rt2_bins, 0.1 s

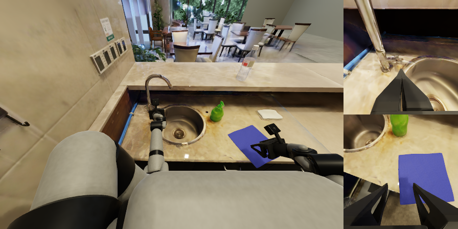R 343 -381 121, 61 21 -76, 33 -95 0, 59. L 653 167 83, 94 9 -34, 10 -100 0, 0. Base. Camera 67 60 629, 70 0 -72, 0 -100 0

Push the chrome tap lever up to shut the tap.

0 128 128 128 128 128 128 91 129 129 129 128 128 128 255 128 128 128
